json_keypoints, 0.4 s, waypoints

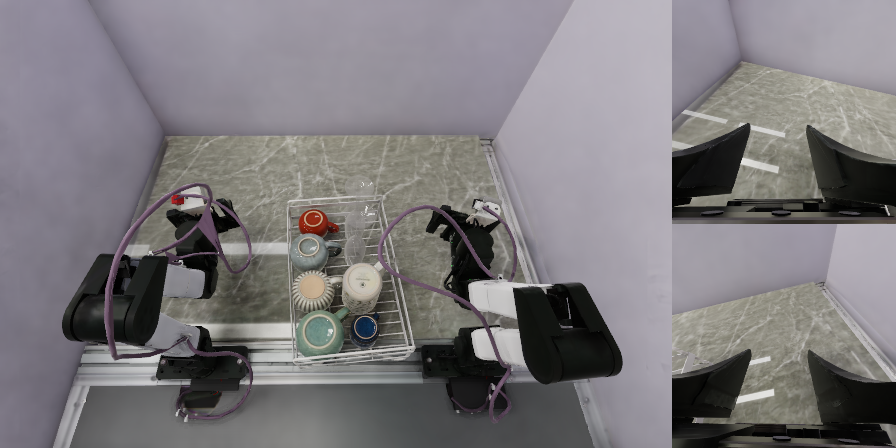R 339 -311 136, 98 -17 -10, -19 -97 -14, 86. L 367 320 135, 98 19 -6, 20 -97 11, 87. Camera -119 10 854, 51 -2 -86, -1 -100 1
{"right": {"points": [221.8, -289.9, 147.7, 349.3, -259.1, 143.6, 329.4, -362.5, 128.3]}, "left": {"points": [249.1, 297.2, 142.3, 377.2, 268.3, 141.0, 355.9, 372.5, 129.0]}}

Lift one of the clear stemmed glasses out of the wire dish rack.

{"right": {"points": [221.9, -289.4, 155.1, 344.4, -242.3, 151.9, 338.2, -347.4, 136.5]}, "left": {"points": [258.1, 295.4, 154.3, 382.7, 255.1, 143.7, 370.5, 361.2, 137.5]}}
